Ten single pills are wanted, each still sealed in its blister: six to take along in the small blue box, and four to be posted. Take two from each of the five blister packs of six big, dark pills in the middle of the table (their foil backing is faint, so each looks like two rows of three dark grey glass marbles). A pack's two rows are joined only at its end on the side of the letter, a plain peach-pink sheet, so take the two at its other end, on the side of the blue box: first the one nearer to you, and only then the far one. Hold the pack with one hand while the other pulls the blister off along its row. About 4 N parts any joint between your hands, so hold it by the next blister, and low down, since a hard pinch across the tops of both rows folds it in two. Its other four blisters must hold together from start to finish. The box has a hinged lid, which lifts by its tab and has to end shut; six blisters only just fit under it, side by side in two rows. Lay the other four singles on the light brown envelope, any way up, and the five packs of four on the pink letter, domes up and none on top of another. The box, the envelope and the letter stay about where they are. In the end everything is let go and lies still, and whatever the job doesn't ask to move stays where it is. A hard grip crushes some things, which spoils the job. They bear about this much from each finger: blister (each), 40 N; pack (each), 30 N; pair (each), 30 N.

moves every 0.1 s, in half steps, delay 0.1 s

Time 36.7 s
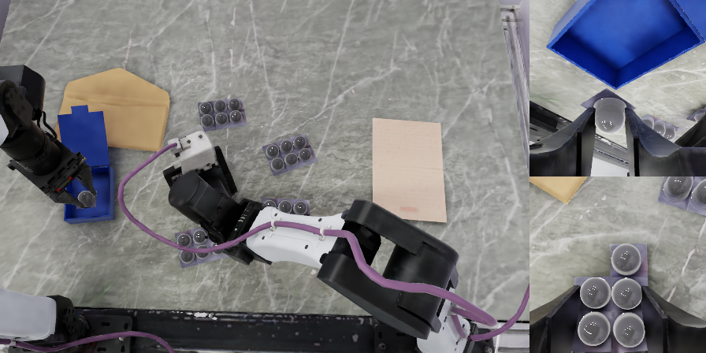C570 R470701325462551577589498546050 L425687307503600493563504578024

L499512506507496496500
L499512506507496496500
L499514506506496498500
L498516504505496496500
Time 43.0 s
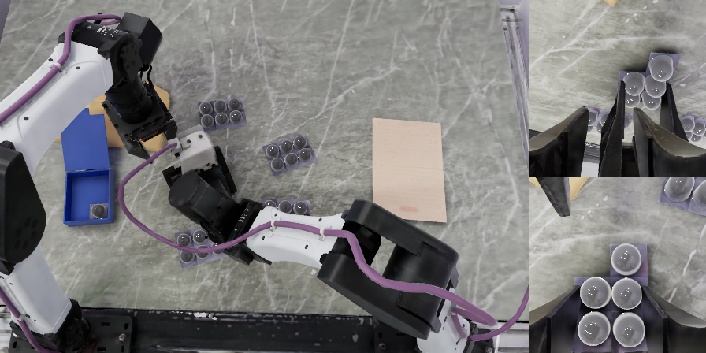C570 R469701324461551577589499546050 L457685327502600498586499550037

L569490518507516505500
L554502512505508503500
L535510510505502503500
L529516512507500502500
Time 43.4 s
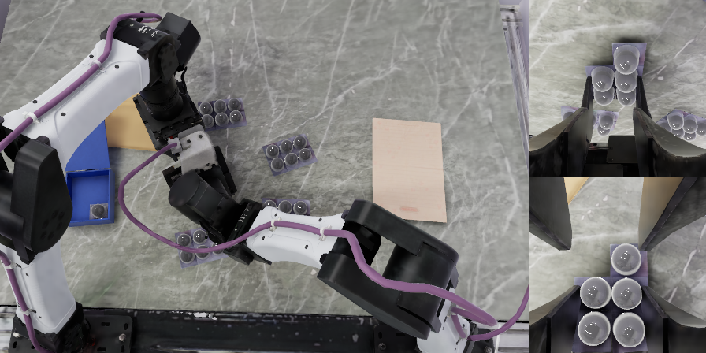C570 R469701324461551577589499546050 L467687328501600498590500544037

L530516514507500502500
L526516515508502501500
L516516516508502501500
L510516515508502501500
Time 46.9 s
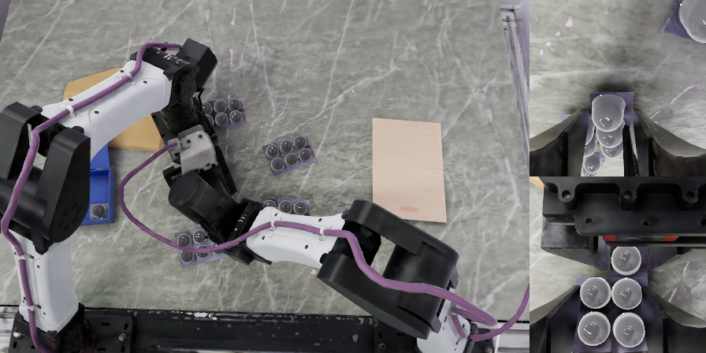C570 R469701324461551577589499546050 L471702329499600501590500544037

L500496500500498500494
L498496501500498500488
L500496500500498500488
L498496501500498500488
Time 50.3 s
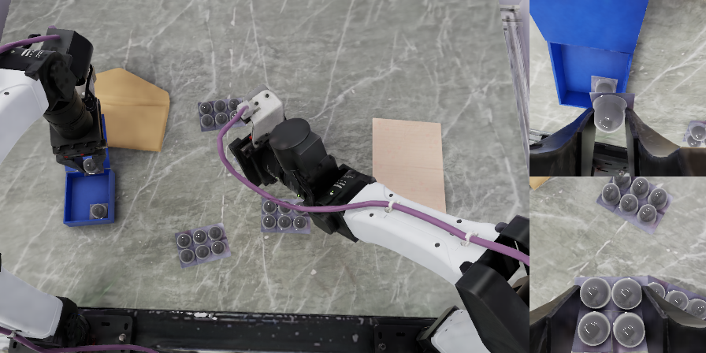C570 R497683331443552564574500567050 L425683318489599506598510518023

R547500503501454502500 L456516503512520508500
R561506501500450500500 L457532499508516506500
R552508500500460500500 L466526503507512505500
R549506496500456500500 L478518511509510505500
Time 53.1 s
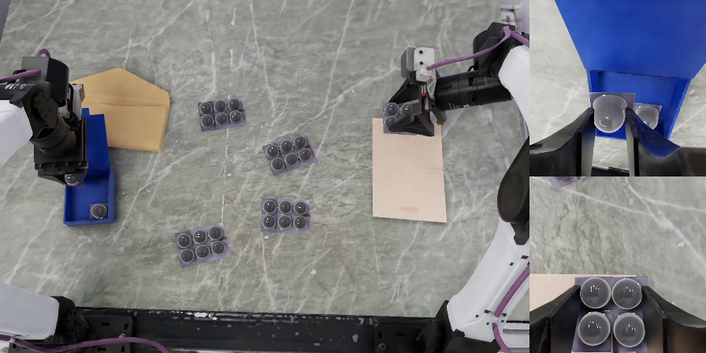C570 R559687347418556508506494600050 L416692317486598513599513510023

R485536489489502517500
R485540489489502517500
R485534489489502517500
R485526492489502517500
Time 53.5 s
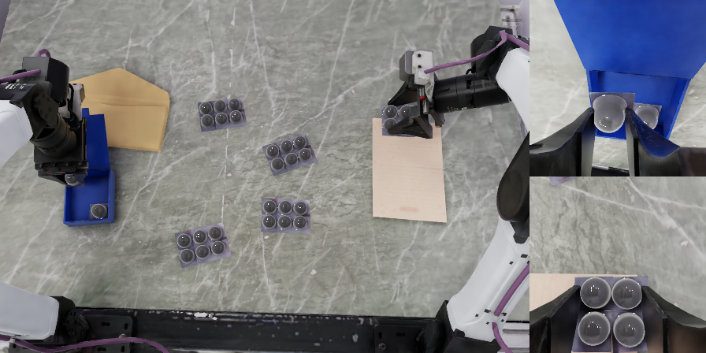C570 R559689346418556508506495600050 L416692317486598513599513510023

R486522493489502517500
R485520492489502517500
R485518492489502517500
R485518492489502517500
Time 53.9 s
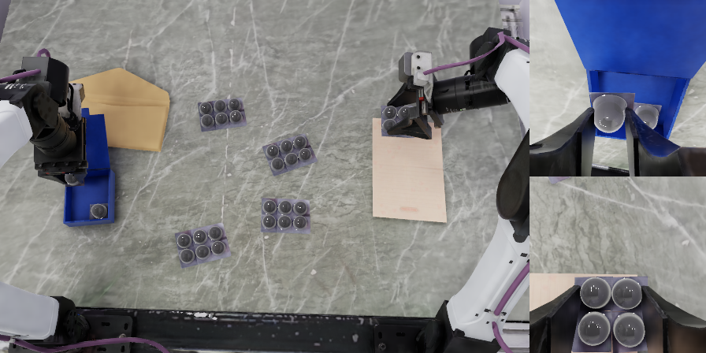C570 R559690346418556508506495600050 L416692317486598513599513510023

R487514490490502516500
R489506493493502514500
R493494495498502510500
R496492495498500507500
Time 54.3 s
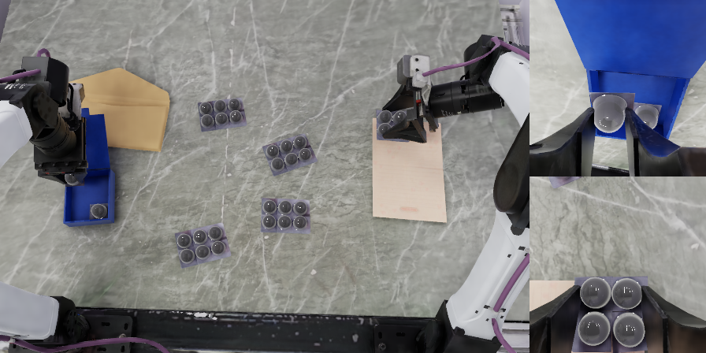C570 R558693346415552506507499600050 L416692317486598513599513510023

R498496494
R499498493
hold
hold
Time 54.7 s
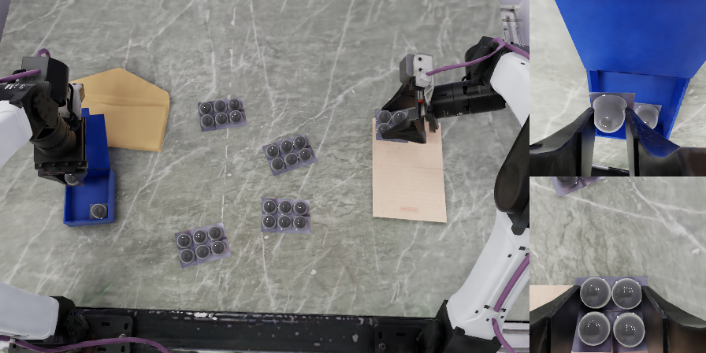C570 R557692345413549506507500600050 L416692317486598513599513510023

hold
R503502503
R503502503
R503502503
hold
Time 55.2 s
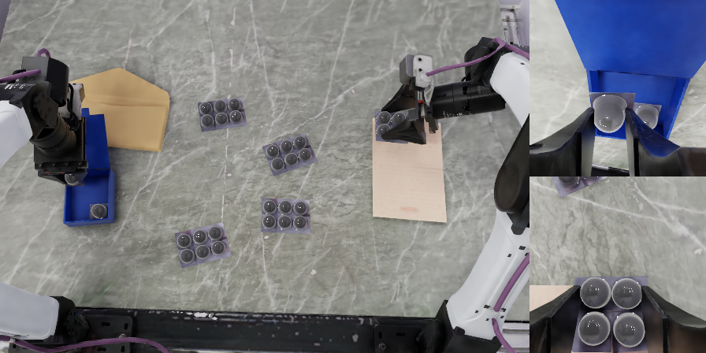C570 R557692345413549505506501600050 L416692317486598513599513510023

R503500503
R503498503
R503500503
R508514504502502496500 L503502497500502500500
R511528504 L503504495500504500500
R511542504 L503512495
R508556501 L502518496
R505558496 L500526503
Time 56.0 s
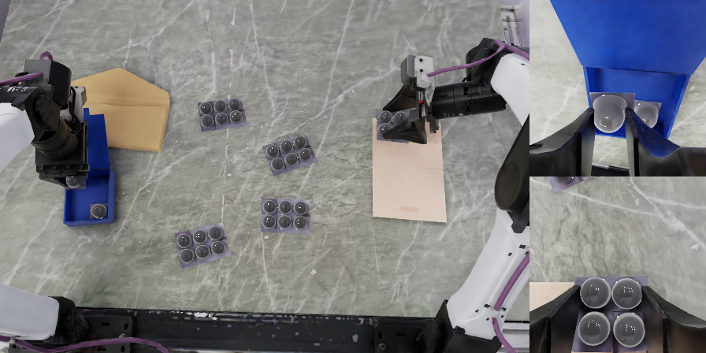C570 R558694346413549507507500600050 L416693315486598512599513509023

R502552496 L501532507
R503540497 L501536510
R504532499 L501540510
R503524497 L501538510
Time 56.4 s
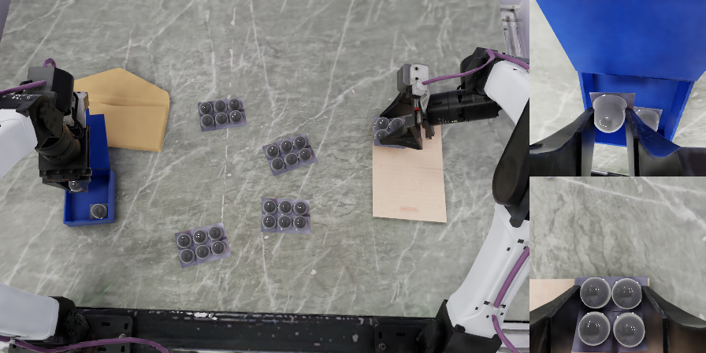C570 R558700346413549506508500600050 L416697315486598513599513509023

R502520496 L499538508
R503518495 L499532511
R502516493 L499526514
R502516493500500497514 L499520514
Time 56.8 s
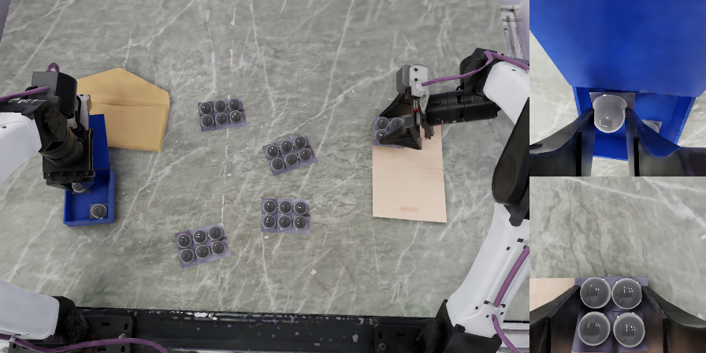C570 R558701346413549507508500600050 L417699316486598514599513509023

R502516493500500497508 L499516514
R502514493500500497506 L497514513
R503508497 L499512514
R501482502500500497509 L499510514
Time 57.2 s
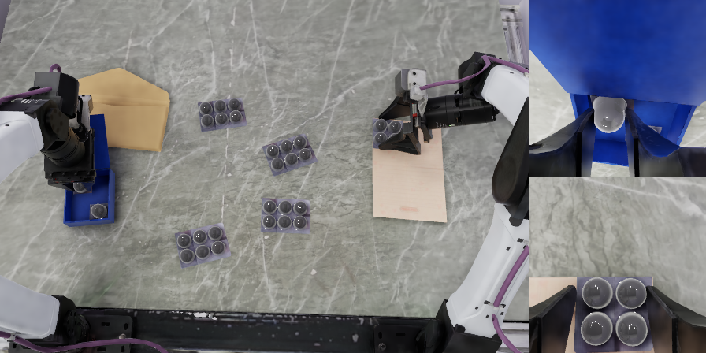C570 R558702345413549507508500600059 L417700316486598513599513509023

R498456501499500498509 L497510513
R475436505499498498507 L497508513500502500514
R452416509500496500500 L497508513500502500506
R438406513502494499500 L497506513
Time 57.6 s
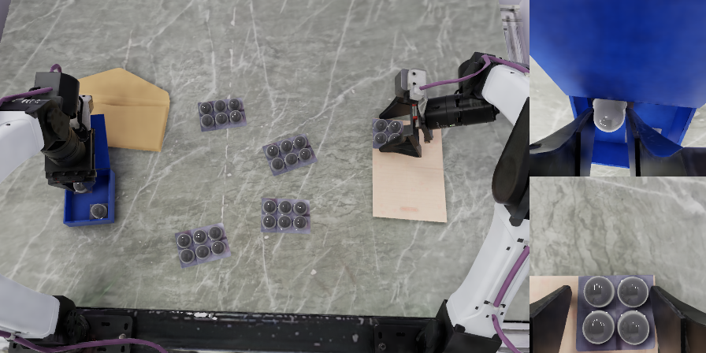C570 R558702345414550506508501600067 L417701316486598513599513509029

R415408514503492500500 L497502513
R403418516503492500500 L497496513
R399432514500492500500 L499494511
R425444516 L499494508
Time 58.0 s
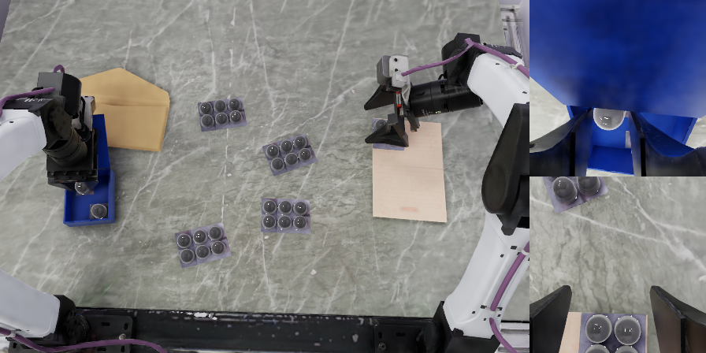C570 R548694346414551502503501600067 L416702317486598512599513507030

R424446522504496502500 L500490503
R421446524505498503500 L500484500
R407444526507496502500 L499478498
R418446524508496504500 L499480496
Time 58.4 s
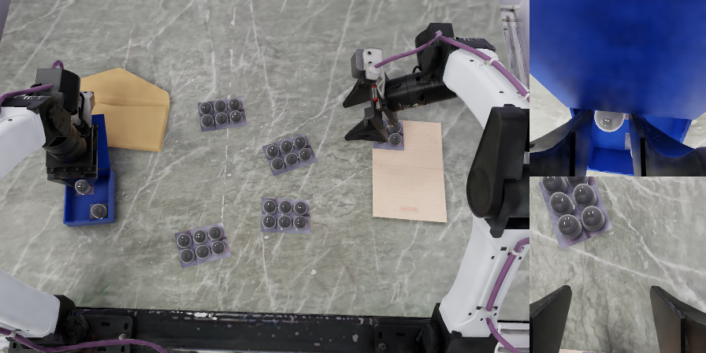C570 R537692347414551498500504600067 L416701319486598514599513508030

R416446524508494504500 L499470493
R415448527508496504500 L501460489
R404448528508494504500 L501448489
R420460523507496502500 L500454487
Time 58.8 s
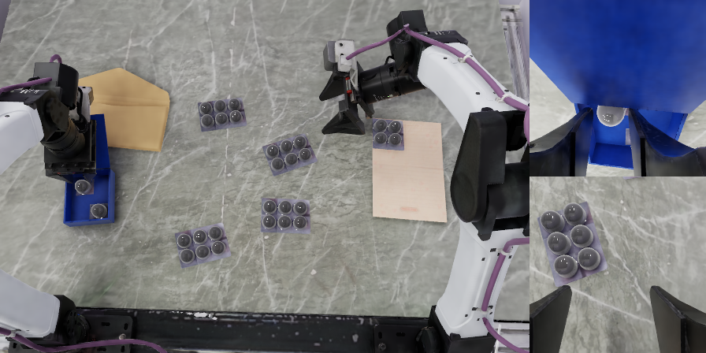C570 R526689349414551495496502600067 L416699320486598514599513507030

R413468518504494502500 L498442486
R416480518500496500500 L499432483
R404482523500494500500 L500418484
R419484518 L500430484
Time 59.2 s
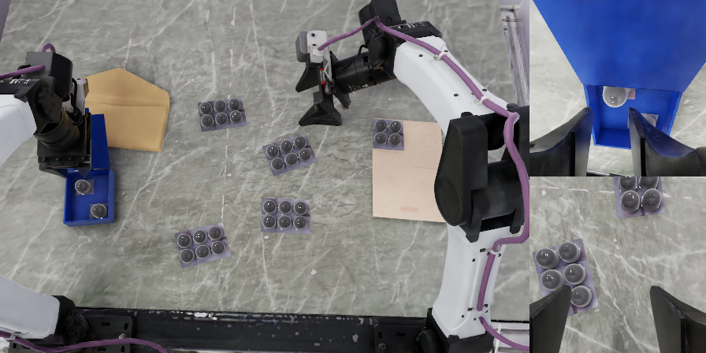C570 R515685351414551493492500600067 L416692320486598515599513508030

R415484514501494502500 L500454479
R415484514500496503500 L501478473493498498500
R403482521501494502500 L501490473493498498500
R416484515 L502490480
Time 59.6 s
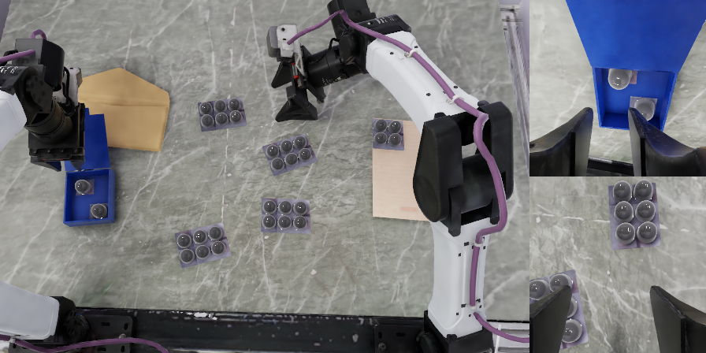C570 R504685353415551490489501599067 L416686320486598515599513507030

R412488511 L503490485
R413490508498496501500 L503490487
R405488517501496502500 L501490492
R417488512 L501496494
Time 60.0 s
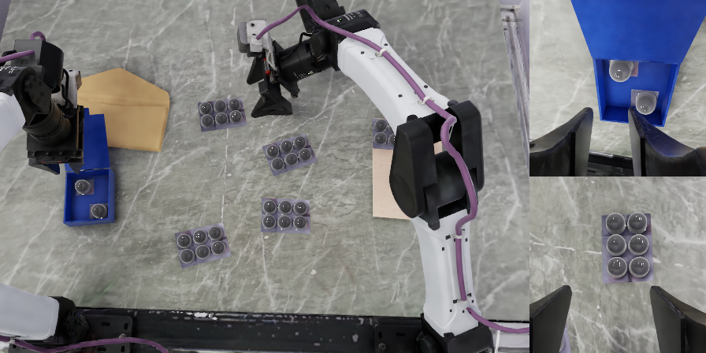C570 R492685355415551487486500599067 L416685319486598514599513507030

R429504502
R443512498
R448512507
R452510509
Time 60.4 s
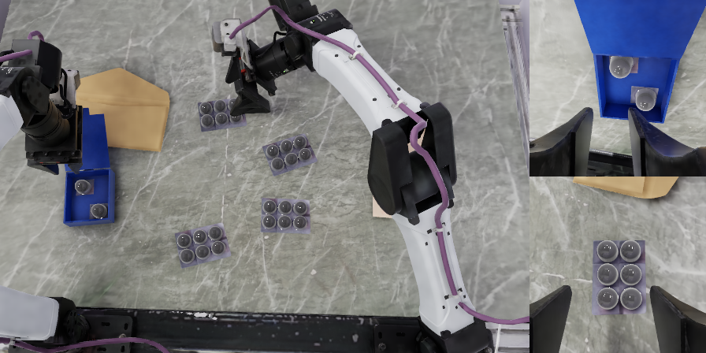C570 R483687356415551485484501599067 L416684318486598514599513507030

R460506508
R467502507
R474500506505500503500
R475498505505500503500
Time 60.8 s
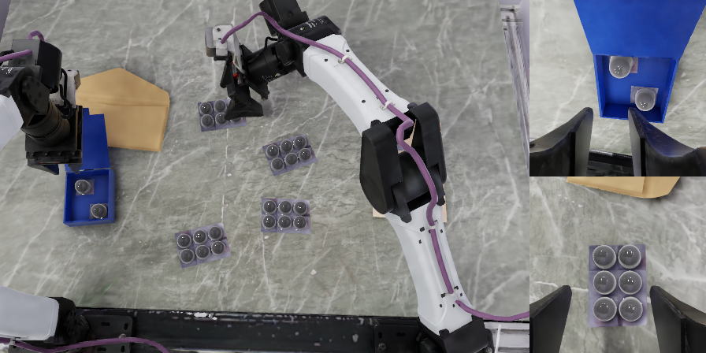C570 R481691356415551486485502599067 L416684318486598514599513507030

R477506501
R479512500
R479518497
R481516495 L500504497
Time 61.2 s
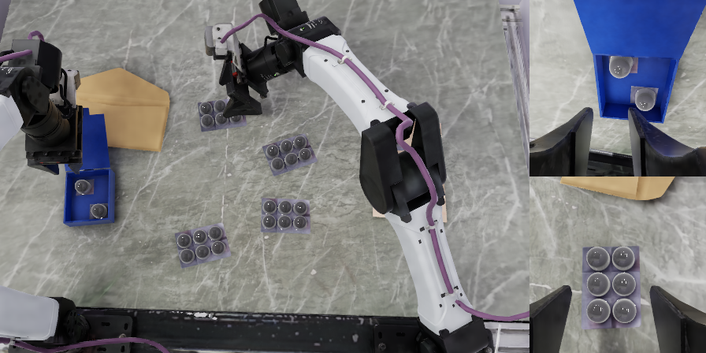C570 R480691357415551487485500599067 L416684318486598514599513507030

R481512495
R481506495 L500504497
R481502495 L500502497
R479500494
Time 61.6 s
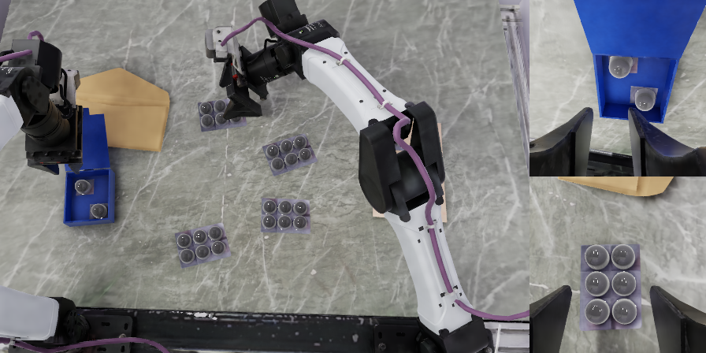C570 R480693357415551487485501599067 L416684318486598514599513508030

R481500493
R482502494
R488502495
R496502498
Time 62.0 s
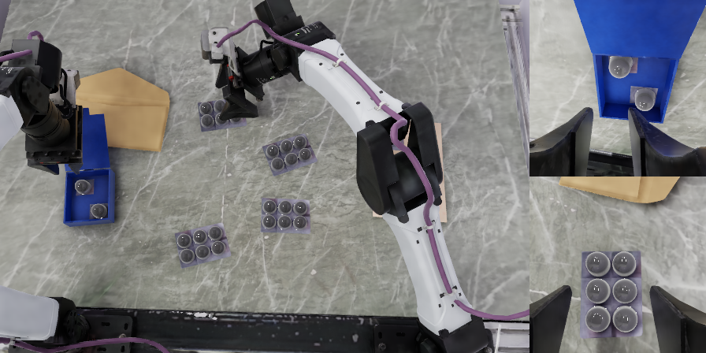C570 R478693356415551486484500599067 L416684318486598514599513508030

hold
R503500503
R504498502
R503498503
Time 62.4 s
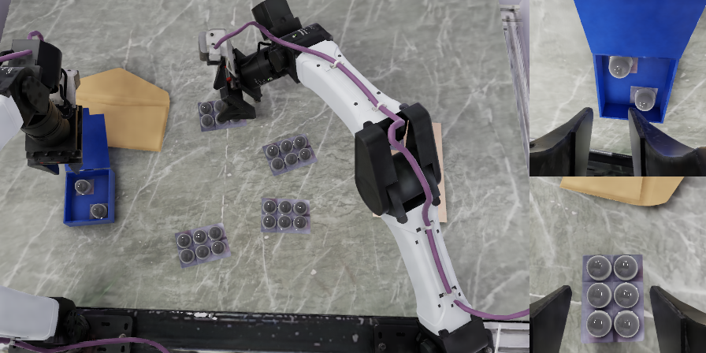C570 R477694356415551486484501599067 L416684318486598514599513508030

R503498503
R503498503
R503498503
hold
R501512502
R501526502500498500500
R500540500
R500548500
R499544498
R500534500
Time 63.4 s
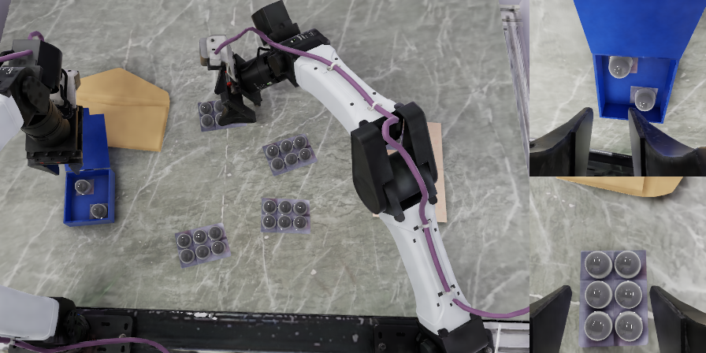C570 R478699356415551485484502599067 L416684318486598514599513508030

R500522503505496503500
R498516504505496503500
R497510503505496503500
R498506501505496503500
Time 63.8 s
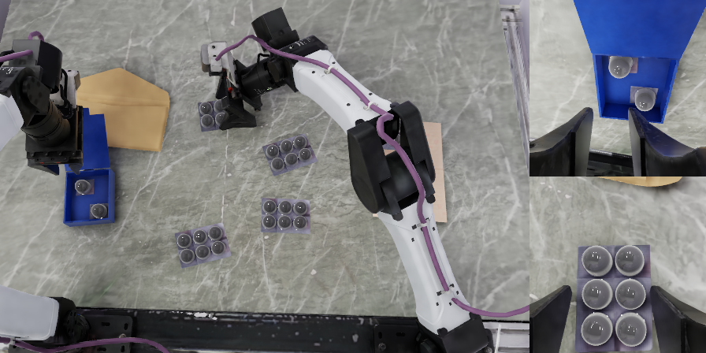C570 R478703356416551485484503599067 L416684318486598514599513508030

R498500501505496503500
R498498501505496503500
hold
hold
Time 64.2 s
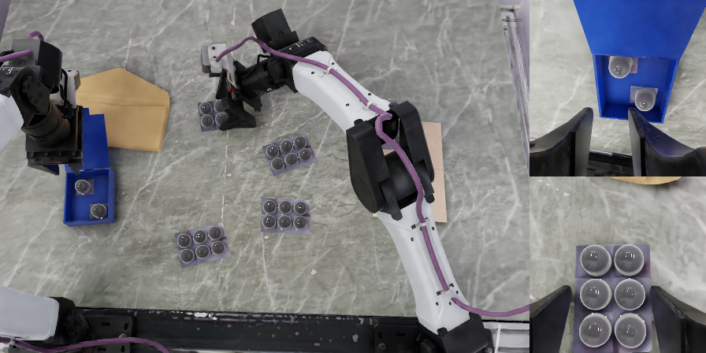C570 R478703356416551485484502599067 L416684318486598514599513508030

R497498500503498503495
R499500498501498502495
R499498498500498503490
R499496498500498503490
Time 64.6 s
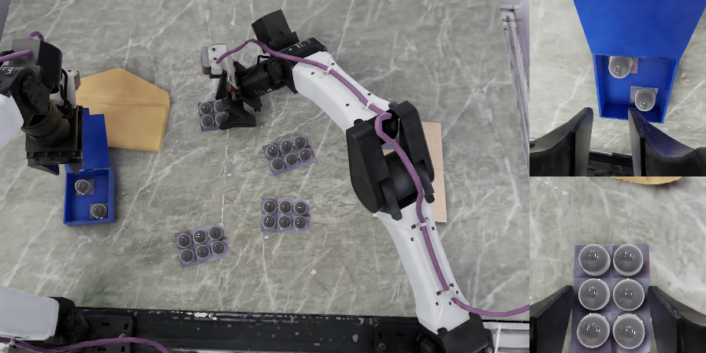C570 R478704356415551485483501599062 L416684318486598514599513508030

R499496498500500503490
R499496498498500501490
R499496498498500501490
R502496499497500500490
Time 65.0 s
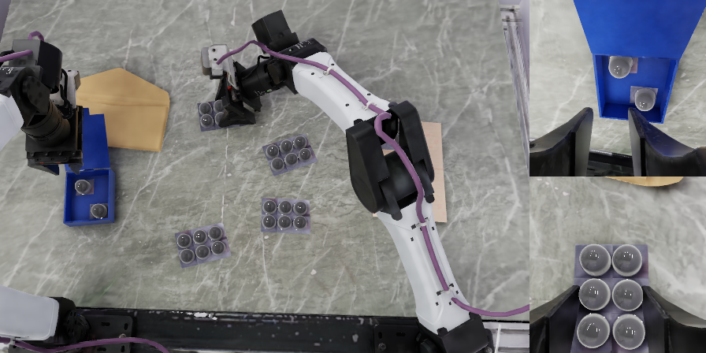C570 R477704356415551485482500598051 L416684318486598514599513508030

R502496499497500500490
R500496500499500498495
R500496500497500500495
R500496500500500500495
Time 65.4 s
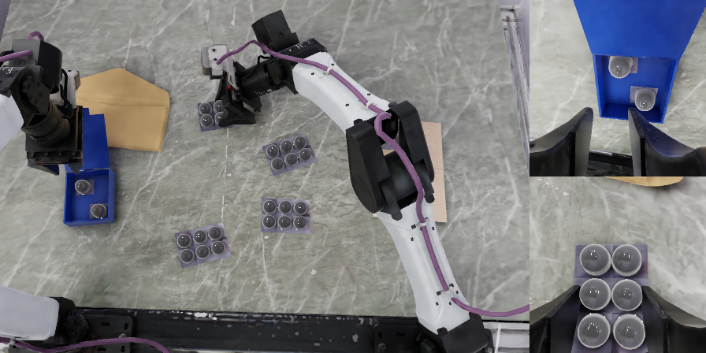C570 R477704356415551485482500598050 L416684318486598514599513508030

R500496500500500500505
hold
hold
R498474501
R498454501
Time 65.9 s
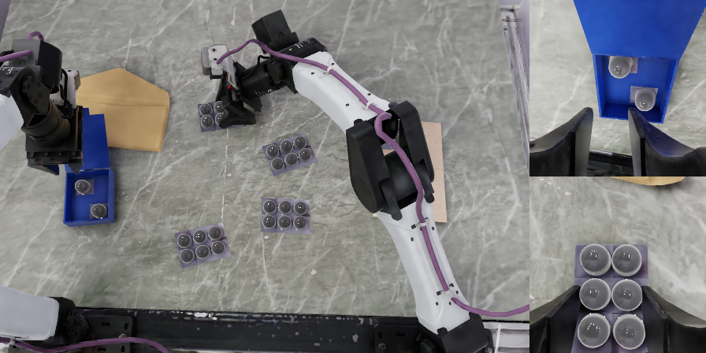C570 R478704356415551484482501598050 L416684318486598514599513508030

R496432498501514502500
R496418495501528502500
R493412485504544502500 L516500507499486498508
R486392493513554503500 L534498513499474496508
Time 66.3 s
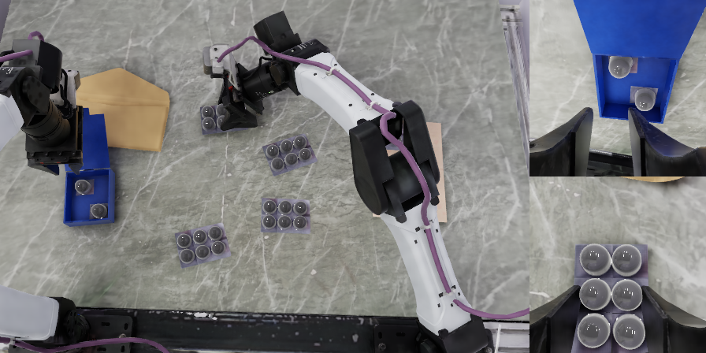C570 R479702353416552486488508599050 L417684318486598514599513508030

R469390494519558505500 L551496520499460493506
R460402492521560506500 L565484531504452492500
R463424487519564505500 L570474537508446491500
R470442483517568504500 L572474536508442491500
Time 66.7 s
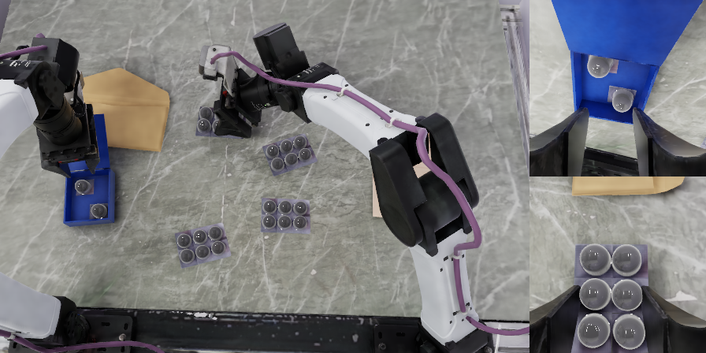C570 R478692346416554505510507599050 L423686319486599508596511524037

R474448485517570504500 L573478528505442491500
R477444488519572507500 L573478525502440490500
R478440490521572509500 L575478524502440490500
R480440488519574510500 L576478522502440490500
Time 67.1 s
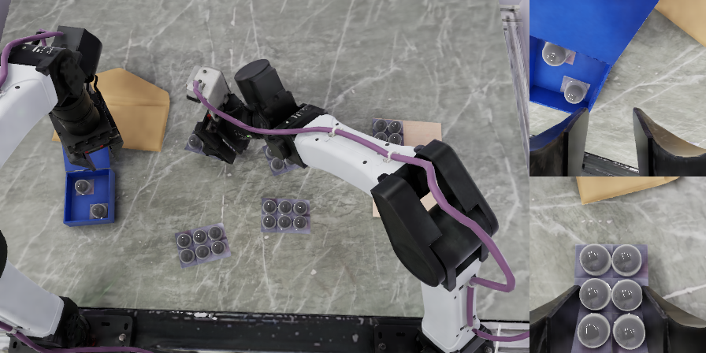C570 R474693337423558525534505594050 L433685323488599505587508548037

R483442489520574512500 L576478520502440490500
R486446486520576512500 L577478517502440490500
R489452483520576512500 L575478515502440490500
R493456482519578513500 L577478514502440490500
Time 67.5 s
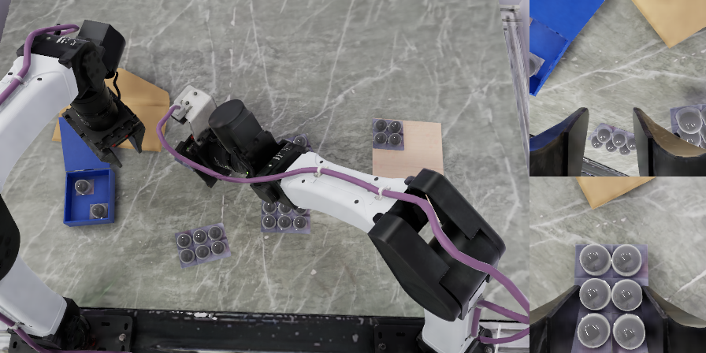C570 R471693329433559545557501582050 L443685325491600502572505569037

R497464487519578513500 L577482511502440490500
R502472490519578513500 L579484510502440490500
R510492502519568513500 L576488507501440489500
R515518511517558511500 L576492507503440487500
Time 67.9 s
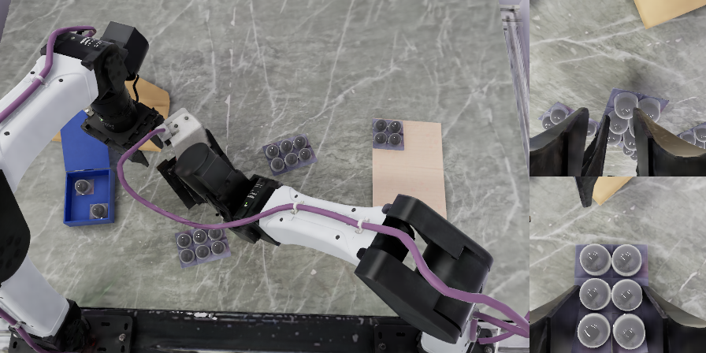C570 R467693323448558563576499565050 L454684326494600500551503586037

R520522520513544510500 L556490508504456492500
R521528522512534508500 L543506508503470495500
R515516518512526508500 L532522507505482496500
R507502518513520510500 L528532505503488497500
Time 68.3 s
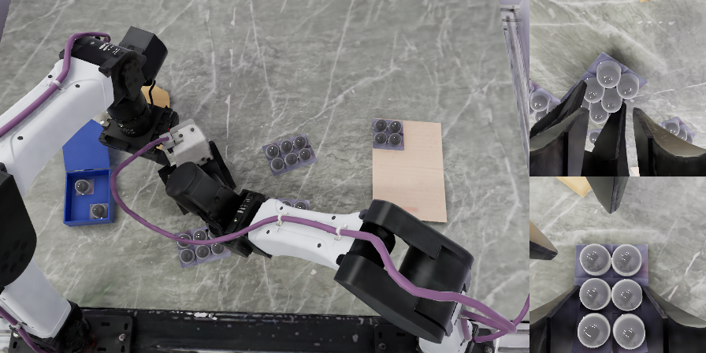C570 R469699323458557570585498553050 L462685327497600500532501595037

R504496517513518510500 L523532499502494499500
R506500513515516508500 L518528503
R506502513514514507500 L514522504
R507504512514514507500 L510520502
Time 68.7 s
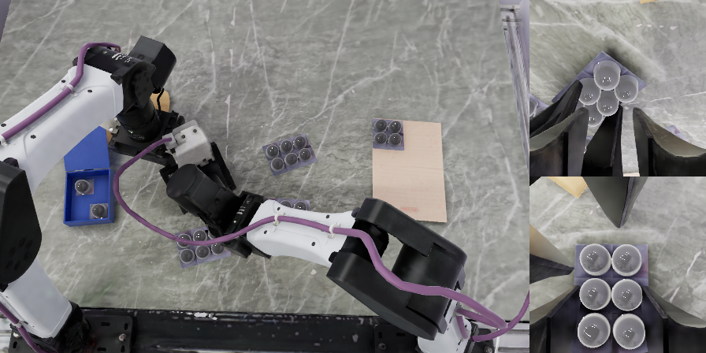C570 R469700323458556571586499551050 L463689326497600500530501596037

R506502510512514505500 L508518501
R508496509512514505500 L508518501
R506492510514514507500 L508518501
R506488510514512507500 L507520499
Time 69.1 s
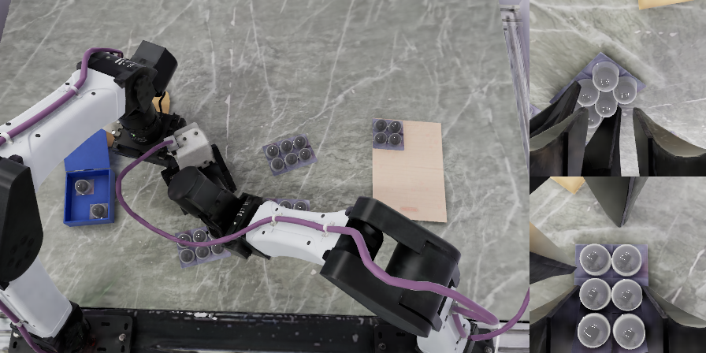C570 R469702324459556572586498551050 L464692327497600500529500596037

R506488510511512507500 L507516499
R508490509512512505500 L507510499
R508490509512512505500 L508504501
R506490508509512505500 L507502499
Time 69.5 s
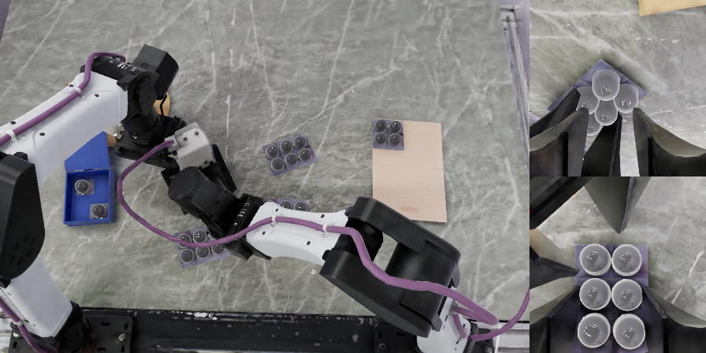C570 R469702324459555573586499550050 L464694327498600500529500596037

R504488507508510504500 L507500499
R502488509507508505500 L507500496
R502492509504506502500 L506500498
R501496504 L506500498
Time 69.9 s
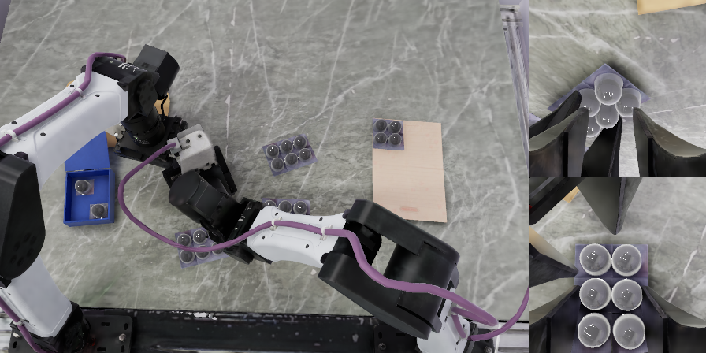C570 R469701325461551577589498546050 L464694327498600501529500596037

hold
hold
hold
hold
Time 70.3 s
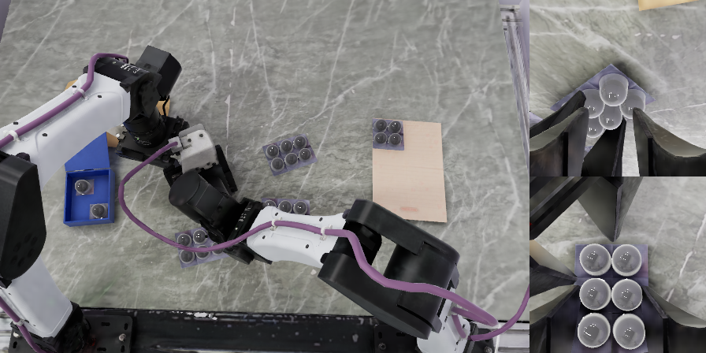C570 R470701325462550577589498545050 L465695326497600500530500596037

L500498503
L498494504
L498508504
L498520504
L498532504
L497540503
L497532503
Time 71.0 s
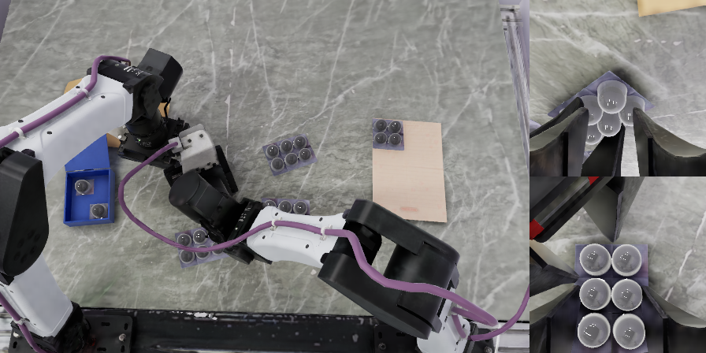C570 R470701325462551577589498545050 L465697326497600500530501596037

R496498501 L499522506
R497498500 L501510507
L498504504
hold
